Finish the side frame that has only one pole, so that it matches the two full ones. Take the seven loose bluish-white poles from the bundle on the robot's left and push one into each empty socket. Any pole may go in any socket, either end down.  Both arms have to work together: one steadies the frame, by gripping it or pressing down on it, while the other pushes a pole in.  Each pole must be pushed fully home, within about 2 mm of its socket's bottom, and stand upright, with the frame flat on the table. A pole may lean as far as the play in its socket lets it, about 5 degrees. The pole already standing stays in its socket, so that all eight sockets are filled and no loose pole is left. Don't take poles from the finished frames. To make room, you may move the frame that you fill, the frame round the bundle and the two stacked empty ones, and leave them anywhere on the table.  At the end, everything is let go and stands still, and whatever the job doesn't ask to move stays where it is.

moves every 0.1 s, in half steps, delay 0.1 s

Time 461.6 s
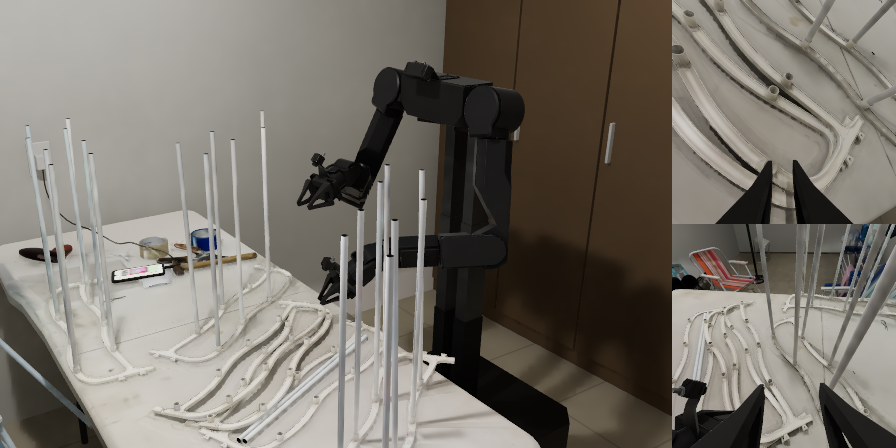C520 R478656706434539436431500572042e507671804 L490715677426567494464469588016e601675673

R493446500496494507500 L509472458513476506500
R496450495497492505500 L508472455514474504500
R493450496494492506500 L508472455513476506500
R493450496494492506500 L510474453511476505500
R493452496497490505500 L515476450512474503500
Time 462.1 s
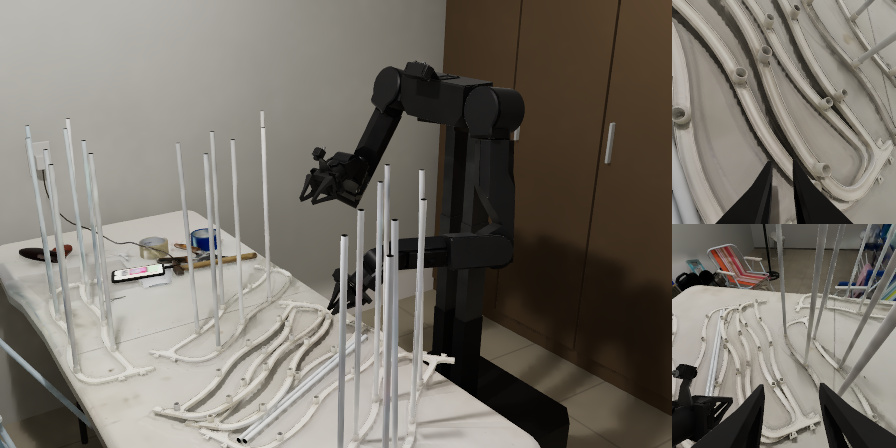C520 R480652704440541431425502566042e503669803 L497716663432571484445464575016e606676675

R492450494496492507500 L508474455511478505500
R489448498496494507500 L510474453511476505500
R496452495497492505500 L512476450512474503500
R491450496494492506500 L507474454510476507500
R493450496495490504500 L505482457507480507500
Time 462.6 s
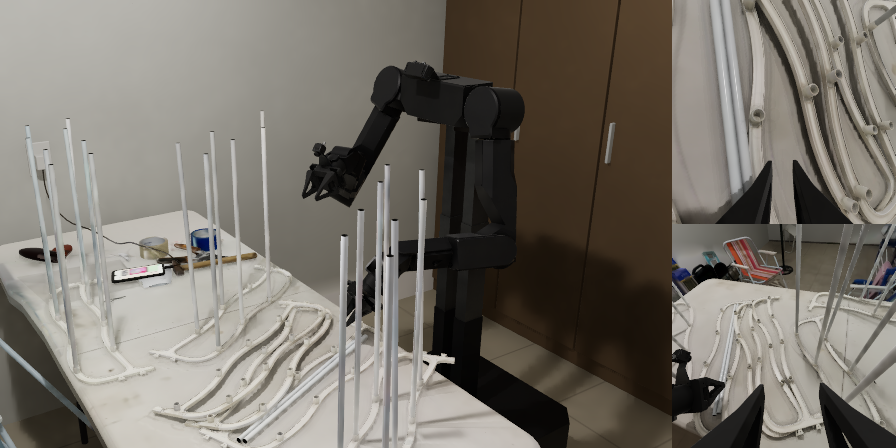C520 R483649701448544427419503559042e499666801 L505717649440577477428461558016e608676675

R489450498496494507500 L505490460507482507500
R488448497493496507500 L502492468507486504500
R492452497495494504500 L501504481504492505500
R492452497495492504500 L492508497500498507500e497508519
R489448498493494507500 L492510502501498506500e496508521
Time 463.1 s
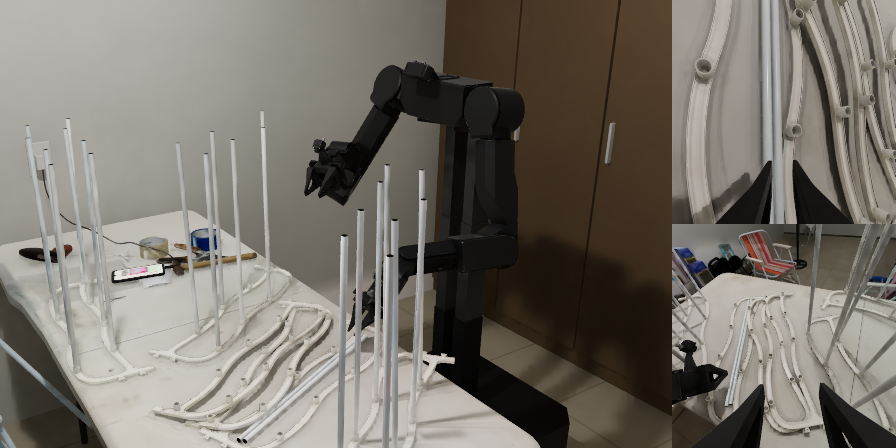C520 R484646699456547424415504552042e495664799 L510719640443578474423459549016e609676674

R486456503494498508500 L493510507504496505500
R489460502496498507500 L488508518503498507500
R488458499495496504500 L483506522503498507500
R489456498494496506500 L482506527504500508500
R487456501494498508500 L478506529504500508500
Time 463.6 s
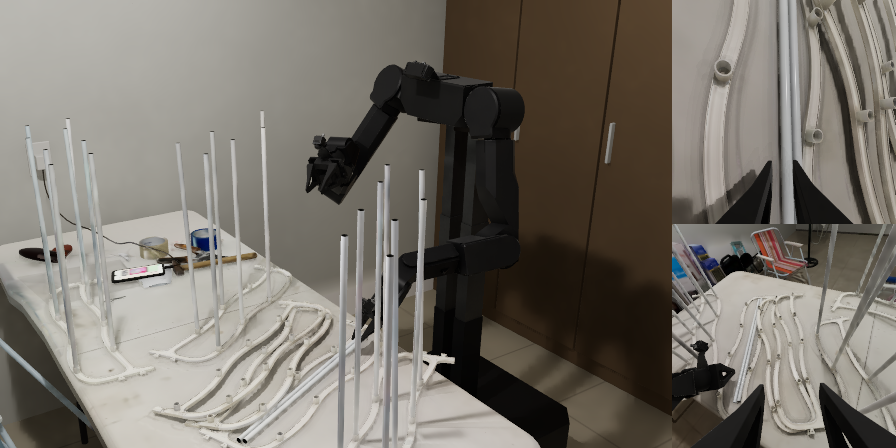C520 R486643697461548421412505547042e493662797 L512723638444578472422461548016e610676675

R489462502496498507500 L478500529504498508500
R489462502494498506500 L477498528506498509500
R488462504494498506500 L474494531506500509500
R487464506494500506500 L476494529506500509500
R484466506493502507500 L474492528504500508500
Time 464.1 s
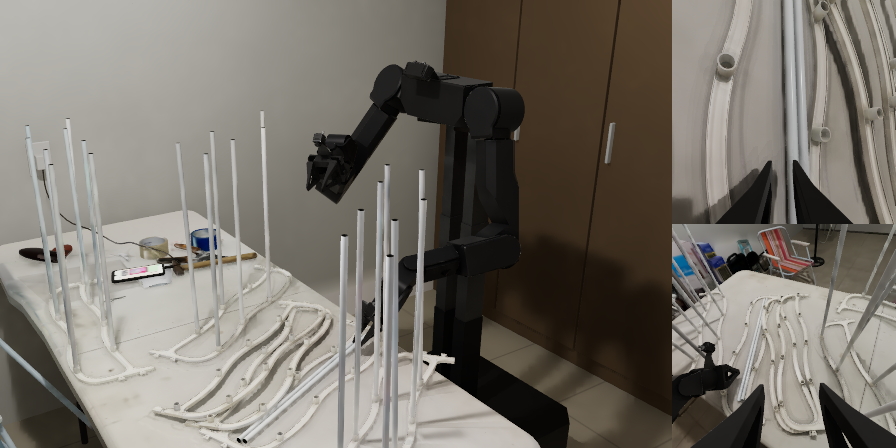C520 R486641696464548420410506544042e491661796 L513725638444578472422461549016e610676675

R486468507493502507500 L474490528504500508500
R486470507496502507500 L474490528506500509500
R486470507496504507500 L472488527506500509500
R489474505496502507500 L478490522504500508500
R495486504 L488490511
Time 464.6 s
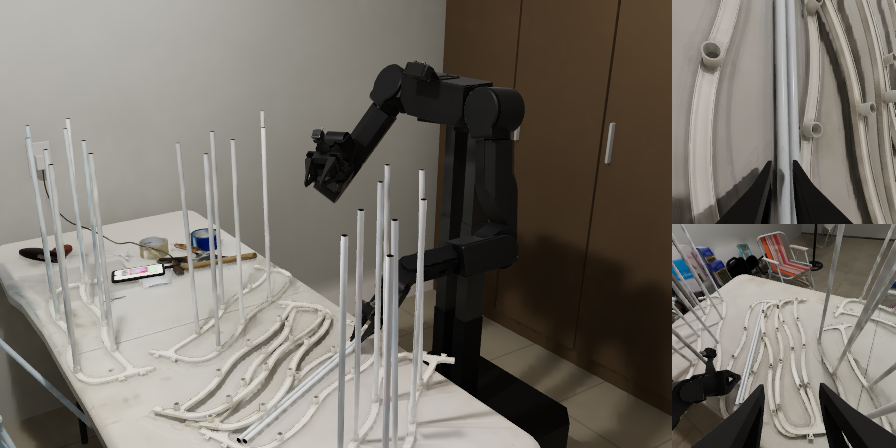C520 R485638696463547420410505544042e490660796 L511725640443578474422459548016e610677677

R495494504 L496494502
R497496501 L495494504
R498496499 L495496504
L495496504
hold
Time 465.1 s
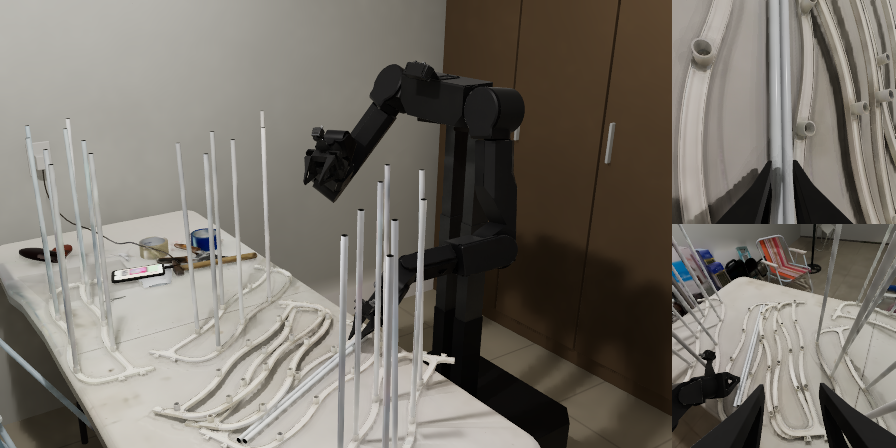C520 R484637697462546420410504544042e489660797 L510725641442577474423458548016e609677678

hold
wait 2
L504508501
L507516500
L512526503
L514530504
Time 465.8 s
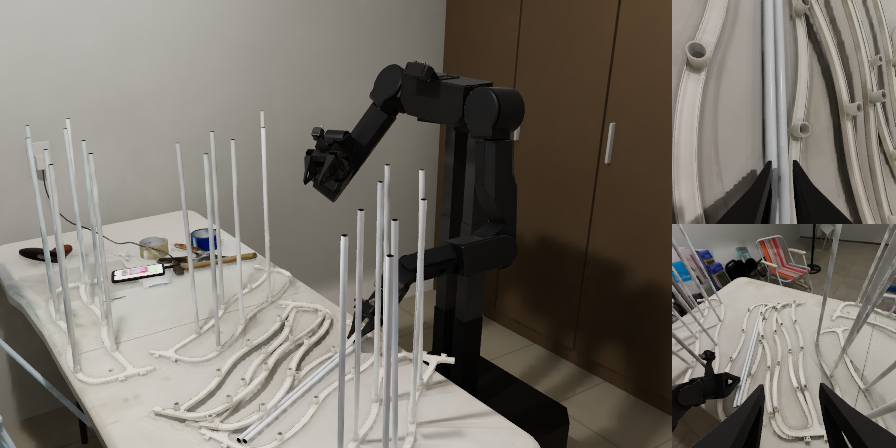C520 R484637697462546420410504544042e489659797 L509724641440575474424456548016e609677678

L512530503
L511528505
L507524504
L508524506
L510524507
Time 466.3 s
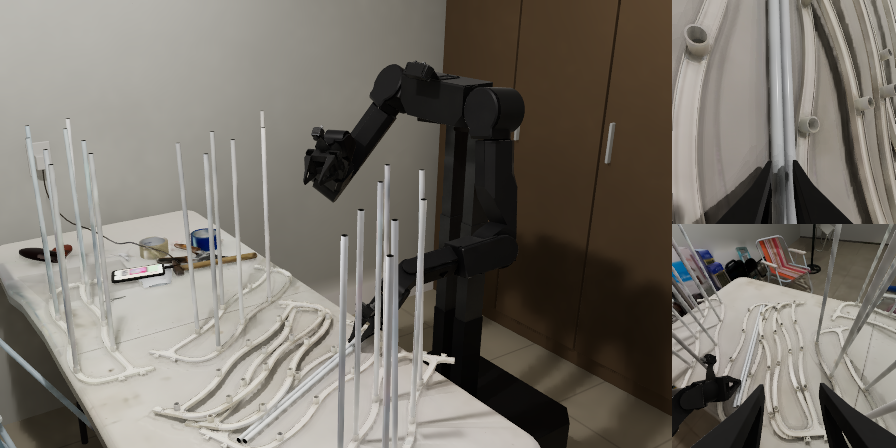C520 R484637697462546420410504544042e489659797 L510728642440575473424456548016e610677679

L511522505
L509520504
L508516503
L506512502
L507512500
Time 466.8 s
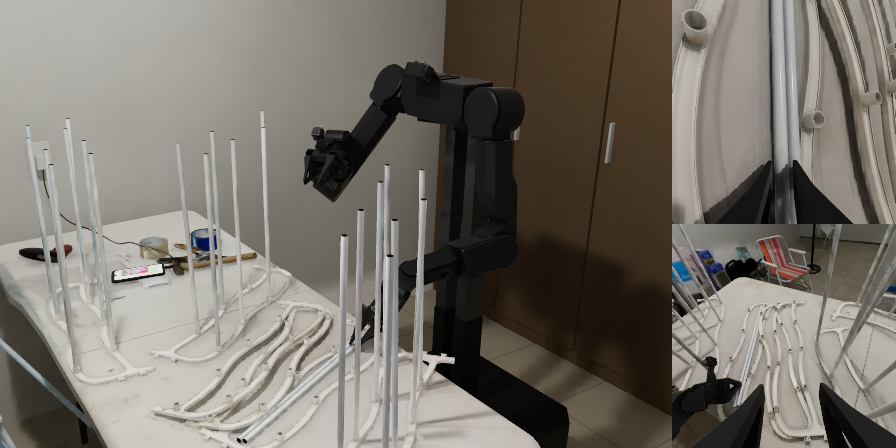C520 R484637697462546420410504544042e489659797 L511729643440576474424456548016e610678680

L506512502
L506510502
L503506502
hold
hold
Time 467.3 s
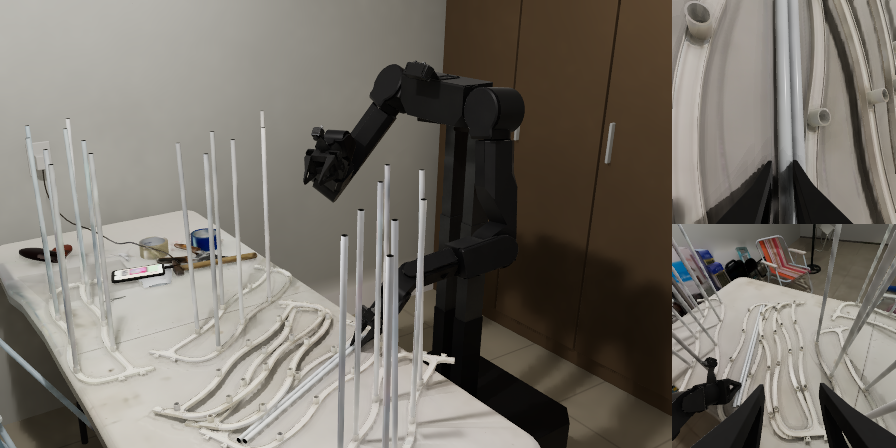C520 R484637697462546420410504544042e489659797 L511731643441576474423457548016e610678680

L502502501498500499484
L502502501499500497484
L502502501501500498491
L500502500500500500491
L501502498498500499491
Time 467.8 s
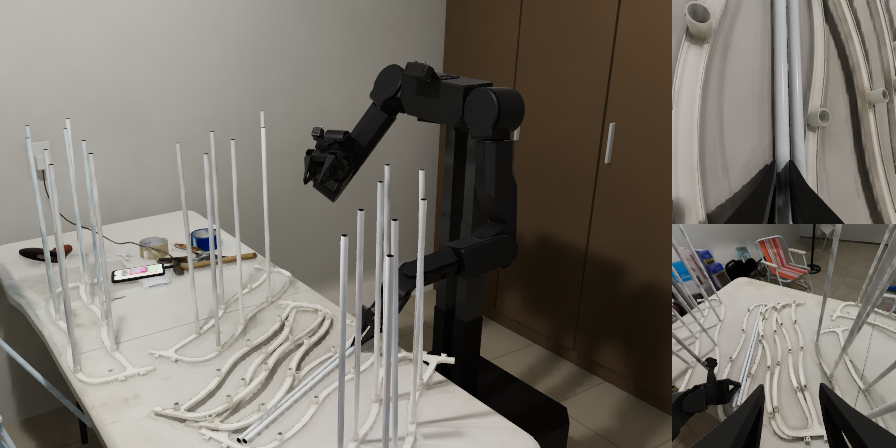C520 R484637697462546420410504544042e489659797 L511731643441576473423457548010e610678680

L500502500
L502500501
L504496498
L506492494
L507486490
L508482488
L507472483
L502460482
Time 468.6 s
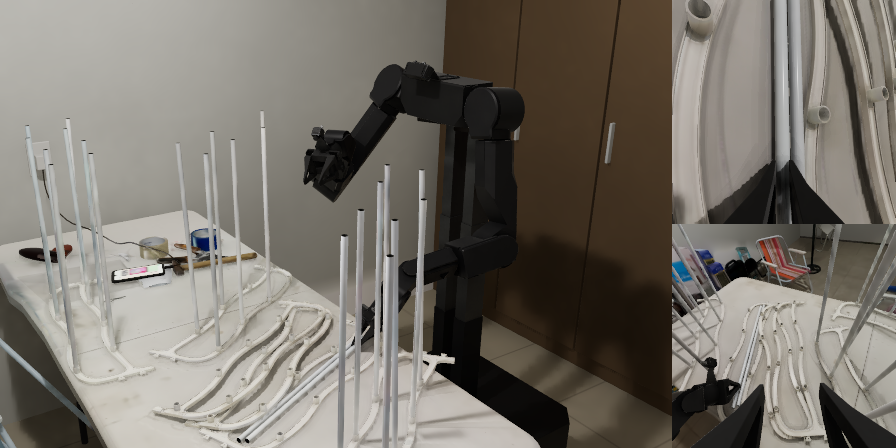C520 R484637697462546420410504544042e489659797 L512730644442577475423457547010e610678680

L502442479
L501428477492502504491
Re491492503 L494412487488504511491
Re489490502 L492408497486506514491
L492424504488506514491
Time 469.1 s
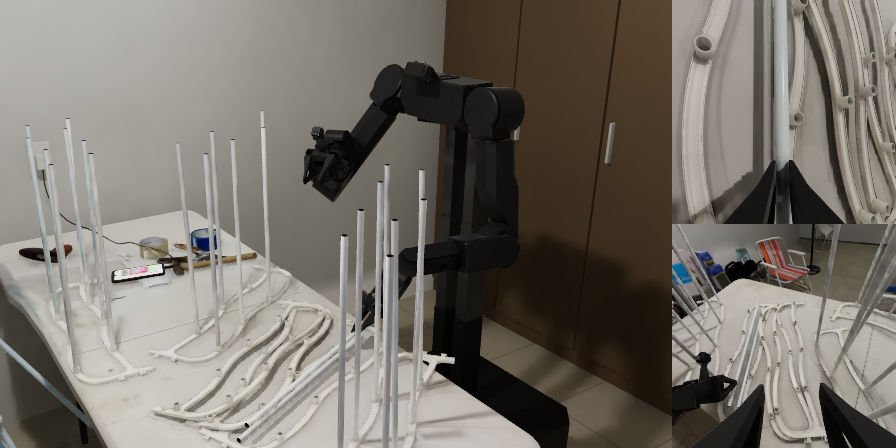C520 R484637696461545419411504545042e489659796 L511719644440576475424455547010e612677679

R502504504 L488428511484508516491
R503504502 L483424518481510521491
R503504502 L484432523482510519491
R504502501 L478440529482510524491
L470442538480514530491
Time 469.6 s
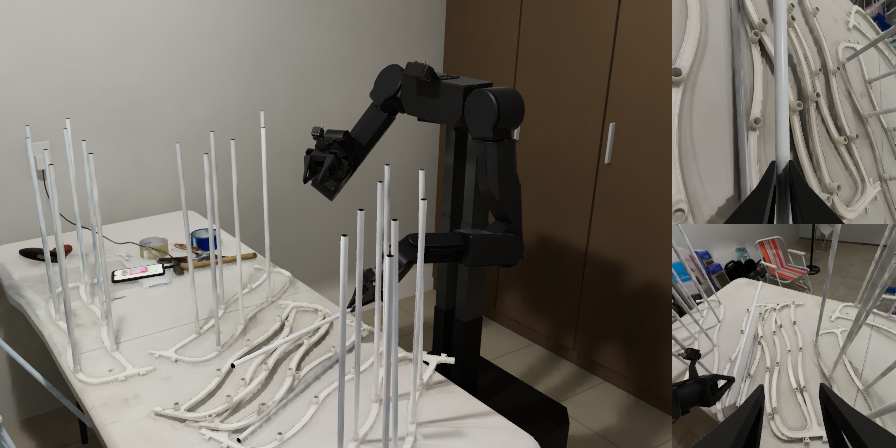C520 R484637697461545420411503545042e488658797 L508706649431566472431451554010e615678681

L469448549479516532491
L467454557482514531491e509506530
L467460557482514531491e506506531
L468464558481514533491
L473474554481514528491
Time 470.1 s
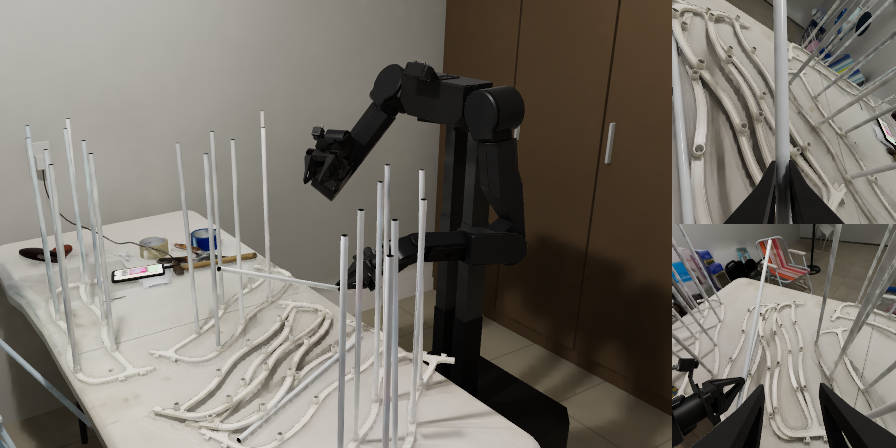C520 R484637697462545419411503544042e488658797 L500694660411536471455447572010e618679687

Re492492502 L476486554482514527491
Re492492502 L475486555481514528491
R498496499 L477490557481514525491
R498494499 L478492558481516525491
R498496499 L478490558482516527491
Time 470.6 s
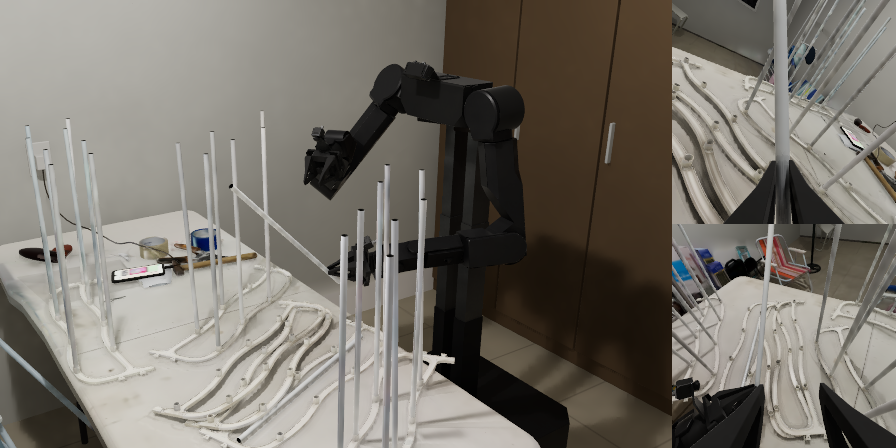C520 R484638697462546420411504544042e487657797 L494689673403505477477452585010e618679688

R498496499 L476488554482514527491
R497498498 L473482552481514528491
R491504482 L467482553480514530491
R483510467 L470488552480514530491
R485514473 L479498532487510515491
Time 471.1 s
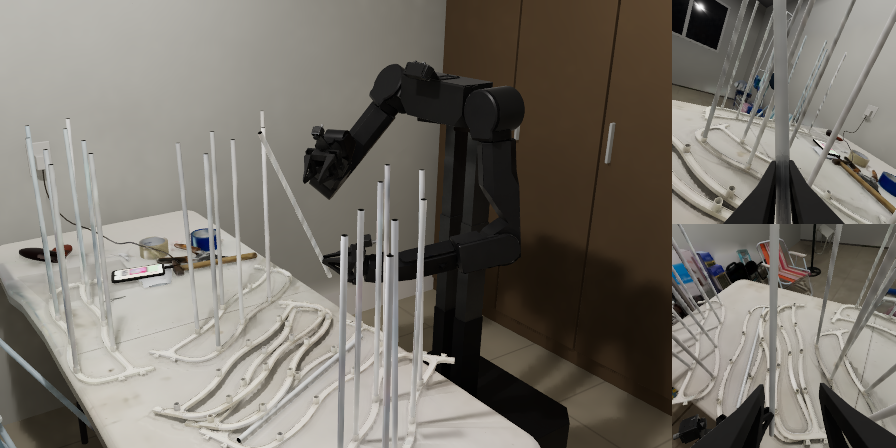C520 R483636695461544419410503544042e486657796 L490687687403477489498463593010e613680688

R487518469 L484502520492508509491
R488516468 L486492517490506515491
R486518467 L483492522488508514491
R490516472 L482490519492506512491
R492516476 L486490514493506510491
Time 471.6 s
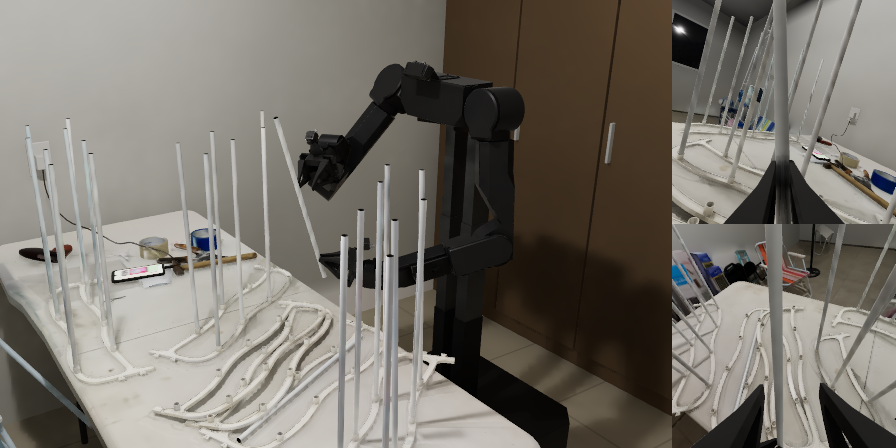C520 R480638689461544419411503545042e486657792 L489688692406467496506470595010e608680686

R495512479 L487488513494506508491
R495510482 L488488511493504507491
R495510482 L488486511493504510491
R496512481 L487486513493506510491
R496512481 L485486512493506507491
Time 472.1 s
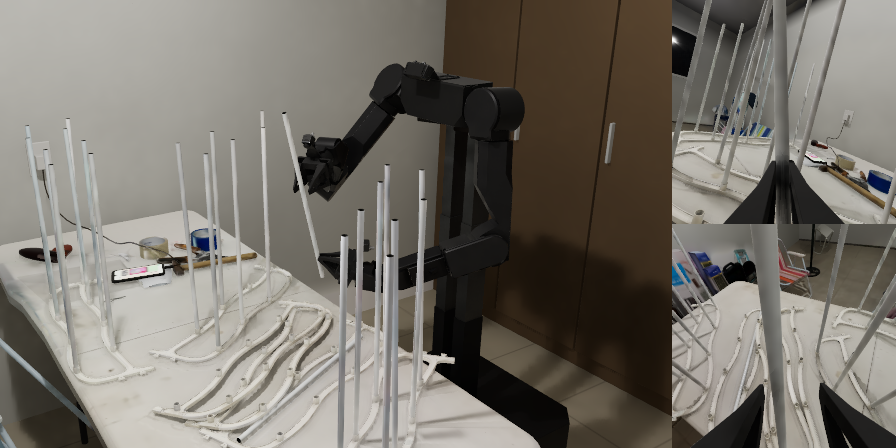C520 R478640686461544419411503545042e486656790 L488689695407462499510474596010e605680686

R500510486 L489486505496504507491
R501508491 L491486503497502505491
R502506494 L489486502
R502506494 L489482502
R502506494 L492482502
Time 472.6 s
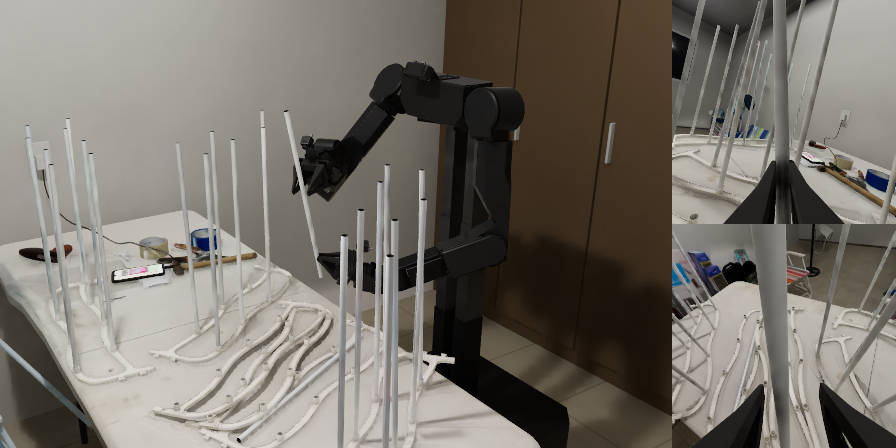C520 R477640684461545419411503545042e485656789 L488689696408461501511475596010e604679686

R502506494 L492482502497502505491
R503504495 L493486500
R502502497 L496490499
L499494502
hold
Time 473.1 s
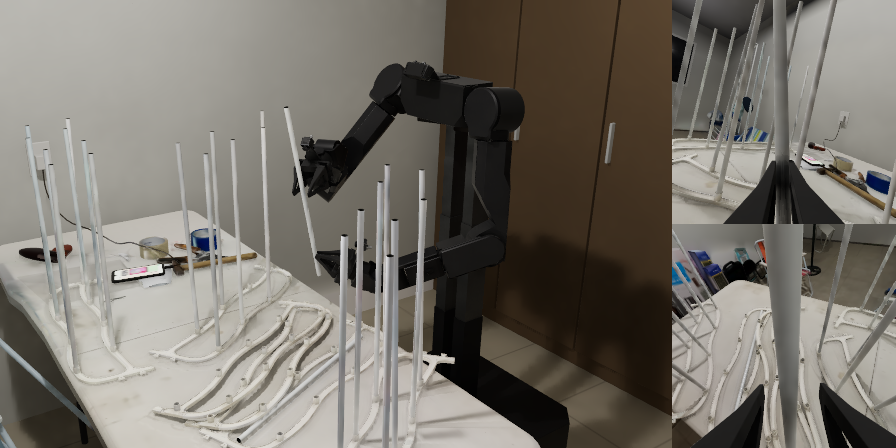C520 R477641684462545420411503545042e486656788 L486688696409460502512477597010e603679685

hold
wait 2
R499502497500500500460
R499502494500500500460
R501502496500500500473
R499500497500500500490
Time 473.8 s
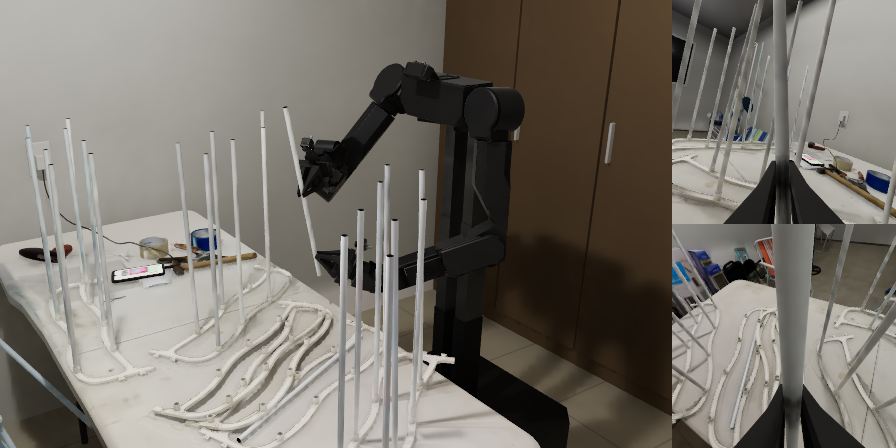C520 R477641683462545420411503545011e486656788 L486688696409460502512477597010e603679685

R498500499500500500491
R498500499500500500491
R500500500 L500500500500500500514
L500500500500500500514
L500500500500500500512
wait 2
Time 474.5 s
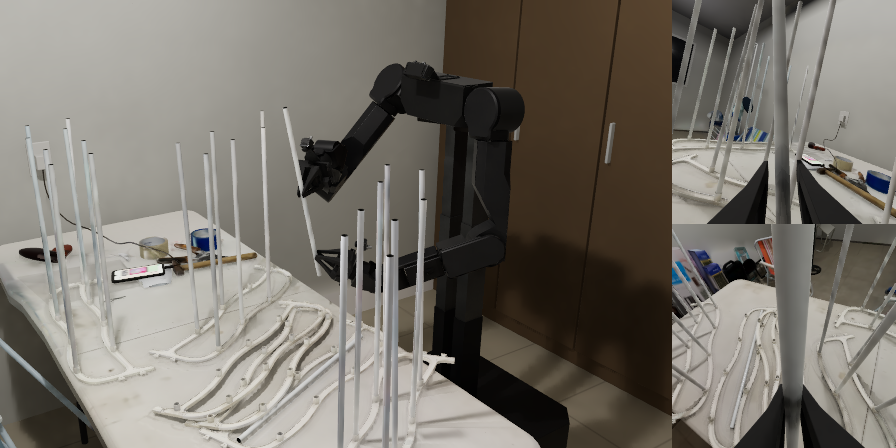C520 R477641683462546420411504545011e486656788 L486688696409460502512477597022e603679685

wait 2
L503502499
L506502499
R499498502 L521514502499502497500
R498498503499502502491 L535524502499502494500
R486500532494510506491 L529540510491506484500
R473502559492518509491 L522560514486510474500
R484510552495512504491 L515542503491506482500
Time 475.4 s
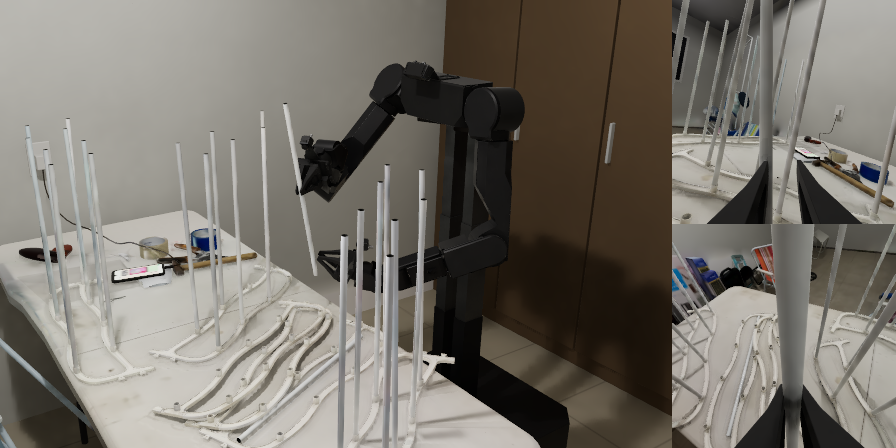C520 R476640685457541420412503548010e486657789 L488691700407464506515479597022e604679685

R477510557495516504491 L508534498490504483500
R470500566490520508491 L503540502487508479500
R470506581490522508491 L504540505486510478500
R477510559497516505491 L505528496490504486500
R482504553497514505491 L501522491491504489500
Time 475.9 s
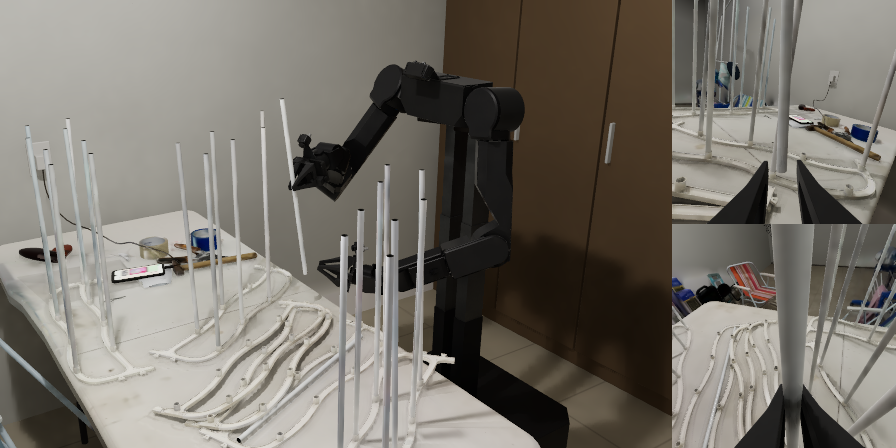C520 R470641697445534424419502559010e490660800 L488699704403480515518484597022e605679684

R471498565492520509491 L497532498488508482500
R466506583490524508491 L496538499484508477500
R478510558497514505491e529512546 L501526491487504487500
R468506544499514502491 L503526492489506488500
R446502548497522501491 L501540496486508478500
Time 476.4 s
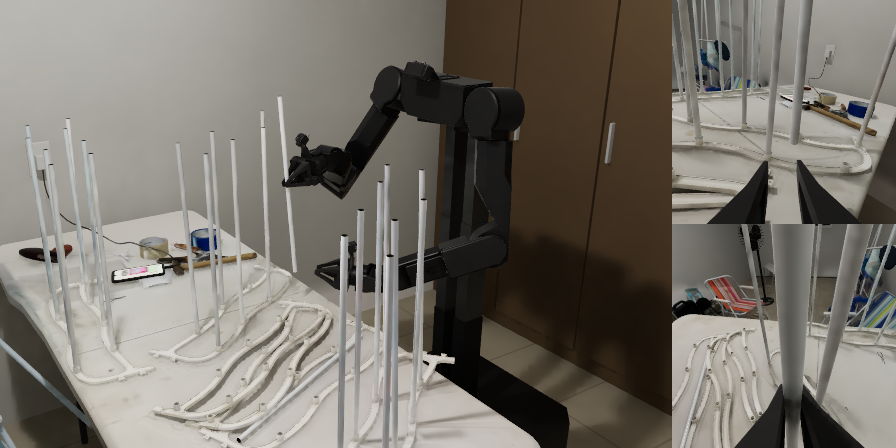C520 R464642710433526431428502570010e495662811 L486705707403495522522489597022e603678682

R439510551500524500491 L498538496486508478500
R432522544504522498491 L498540496486508481500
R423524540508522496491 L499544497486508478500
R418524536507524493491 L498546496485508476500
R442510526505516496491 L501530496490504486500
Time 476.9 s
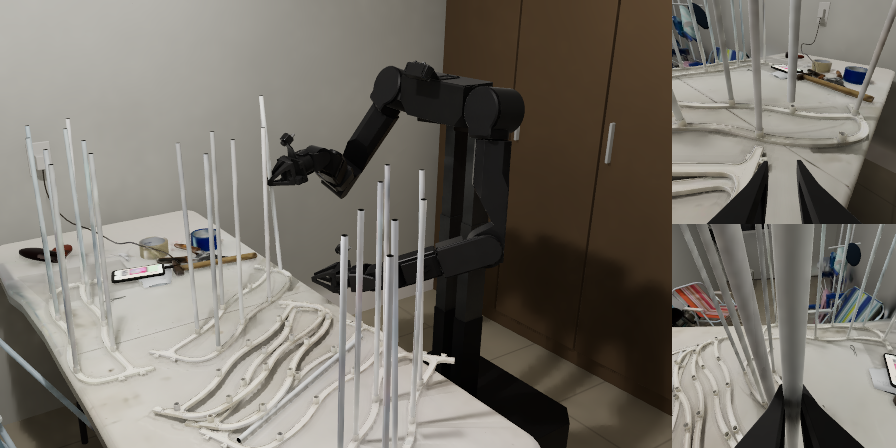C520 R450644718423528442441503581010e496662813 L484712711405514529529494596022e599677680

R443506524504516498491 L499530497492504487500
R433510528503518495491 L499540502489506481500
R416514535504524493491 L495542504486508478500
R441510528505516496491e494498494 L493524500492506487500
R444512515506514494491 L493516503496504492500
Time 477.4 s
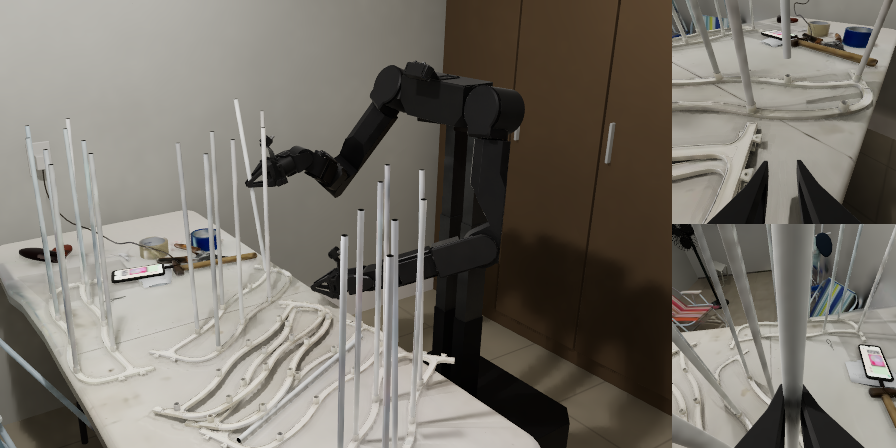C520 R436646723417533454452503588010e492659811 L483720712410530532534499594022e596677678

R433516510507516493491 L497520505495502489500
R426512503507516493491 L497522508495504489500
R430514489511512491491 L497512505499502494500
R436522469515506488491 L497508498
R443522459515504488491 L499506494
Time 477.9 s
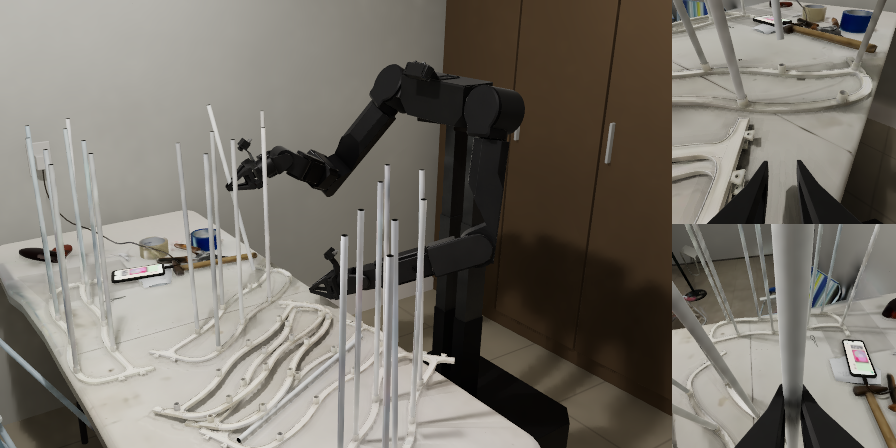C520 R422649723416541465461499592010e487656805 L482722713413536534536500593022e593676677

R463520476509504489491 L499506494
R471524483508502491491 L498504496
R475526483508500491491 L498506496
R473522482508502491491 L499504497
R478516486507500493491
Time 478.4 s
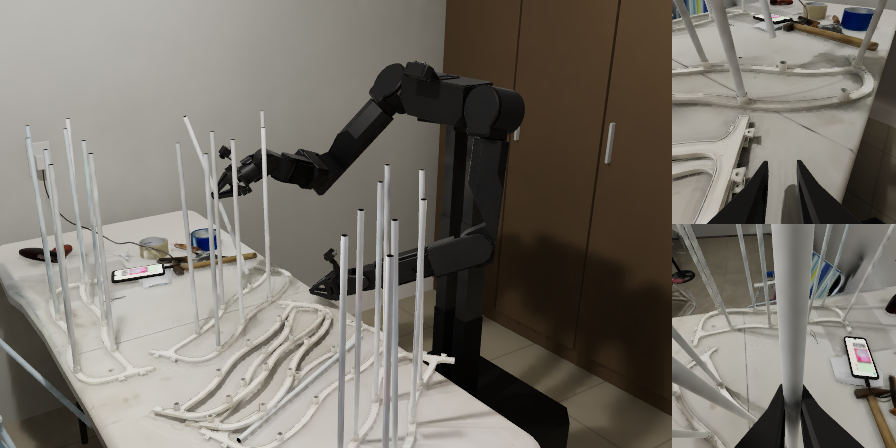C520 R413653716419550469462494592010e482652797 L482723713413537534536499593022e593676677

R488518497505500496491
R497520508
R503522509
R505524511
R507528514
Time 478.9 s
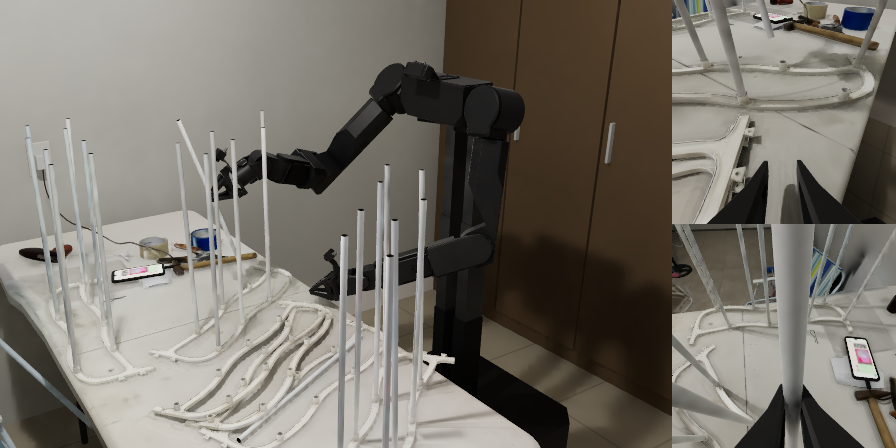C520 R411654714420551470461493592010e481651794 L482723713414537534536499593022e593676677

R506526516
R503520514
R502514511
R502512511
R502510511
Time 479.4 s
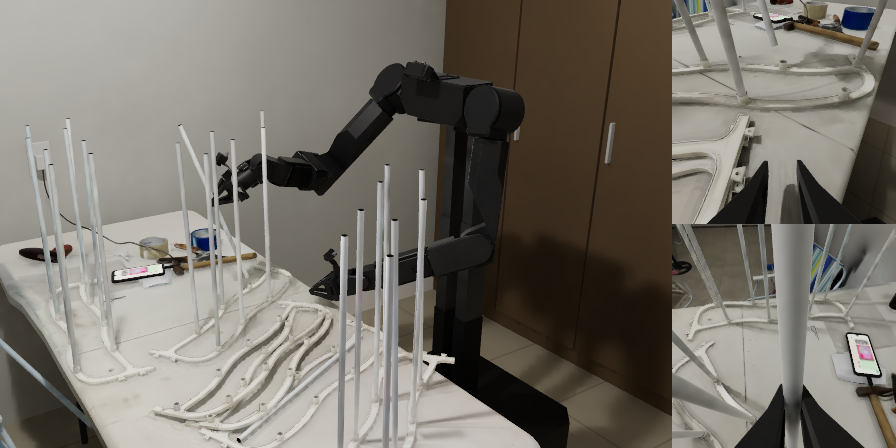C520 R412657715420552470461493592010e482652795 L482723713414537534536499593022e593676677

R502510511
R501508510
R501508510
R501506510
R499502509
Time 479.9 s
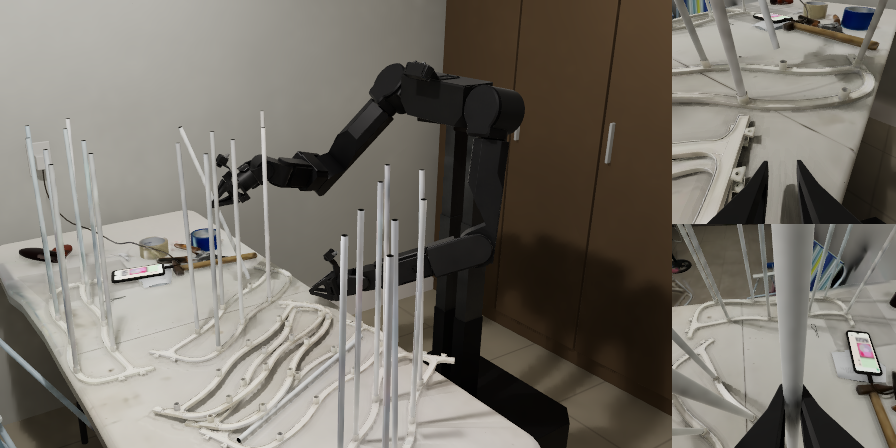C520 R413659715420553470461493592010e482653796 L482723713414537534536499593022e593676677

R498500503
hold
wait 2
R503506502499500497491
R507510504
R510512507
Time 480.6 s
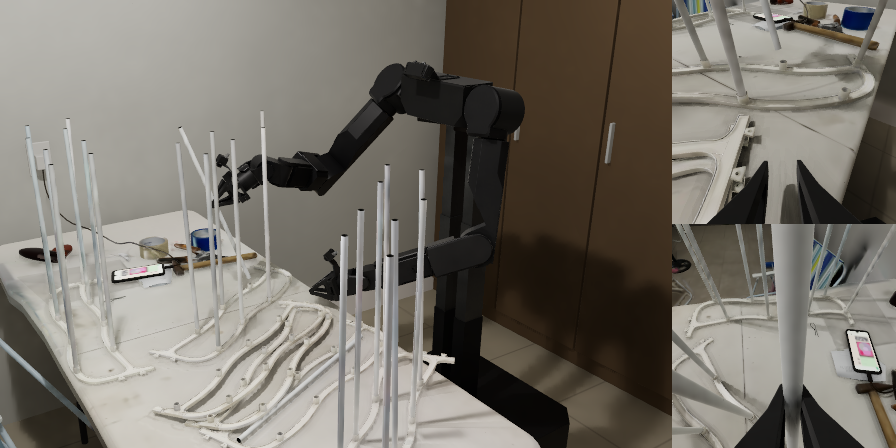C520 R413659716421553470461493592010e482653796 L482723713414537534536499593022e593676677

R510514507500498500491
R510512507
R507508507
R507504504500498500491
R506504502
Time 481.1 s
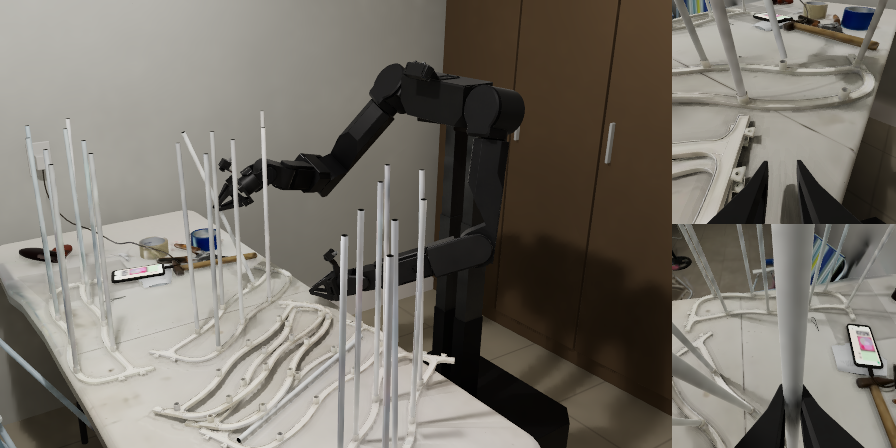C520 R415662718421554470460494592010e484654798 L482723713414537534536499593022e593676677

R503502502
R504504501
hold
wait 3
L481498518498502496500
L460498538496504492500
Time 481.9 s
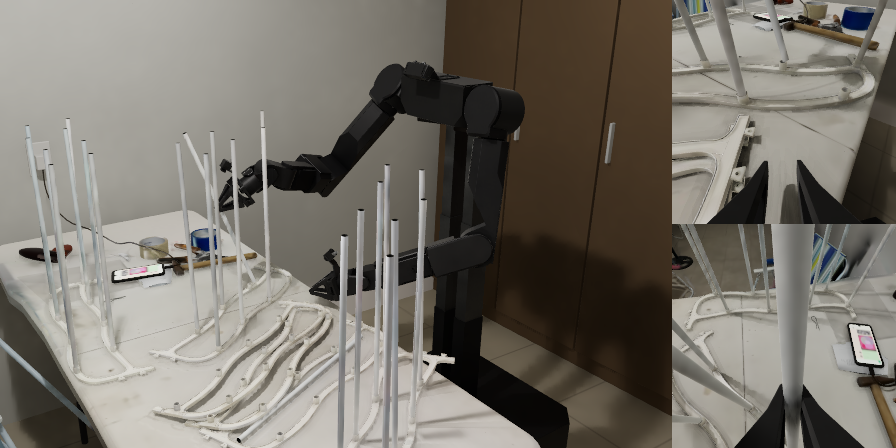C520 R415663718422554469460494591010e485655799 L482724713414538534536499593022e592676678

L441490556496506492500
L439488565496508492500
L447496558495508489500
L453504553493506488500
L450504553493506488500
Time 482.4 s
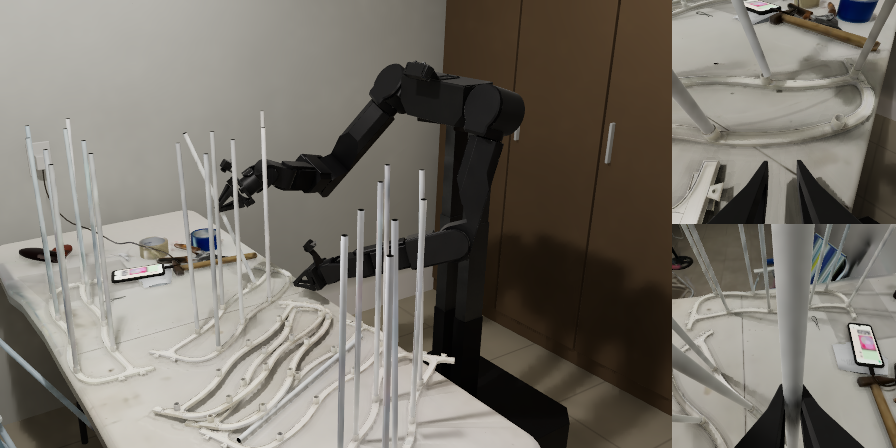C520 R415663718422554469460494591010e485655799 L469722725419547536540499592022e578674684

L450502556495506489500
R499502502 L461514544496506492500
R499502504497500501491 L474528531496504495500
R497506508 L499546509497502493500
R497508508497498501491 L513550499497502493500e482490498
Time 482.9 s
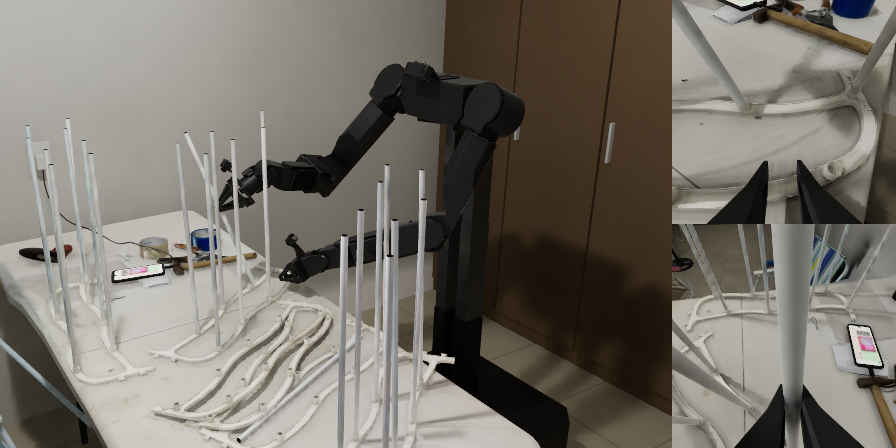C520 R415663719421553469460494591010e485655800 L459723735423552537543499590022e563670691

R497512505 L519540493496500495500e492494490
R498518503 L518532488494500494500
R495518497502502497491 L515520488496500495500
R490518493 L513520485
R500514500499500502491 L510516485
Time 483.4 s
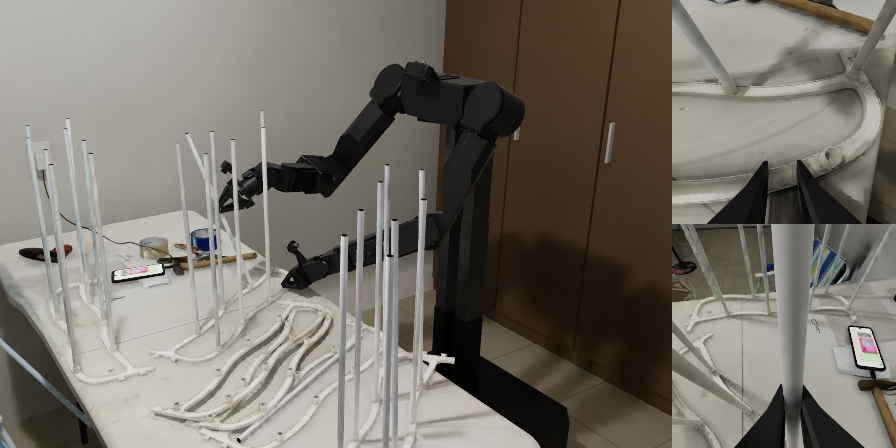C520 R415664719420551467459494591010e486656802 L461729736425555537544499590022e561669691

R513512509496500507491 L510516485
R540504522489500512491 L510514485
R561496531486500517491 L512514486
R558500525491498513491 L510514485
R552504520493498510491 L512514486e498494482
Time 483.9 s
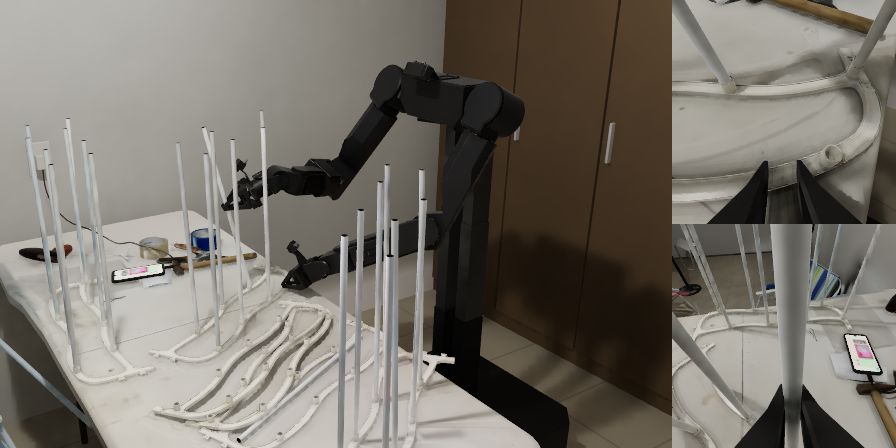C520 R421663724415539465461497592010e492661807 L461729736425554537544499590022e561669691

R544504517493498510491 L512512486e499494480
R547508517493498510491 L513514485495504497500
R536510515494500506491 L509510487
R529514510496500502491 L508510488
R524514507499498502491 L508510488
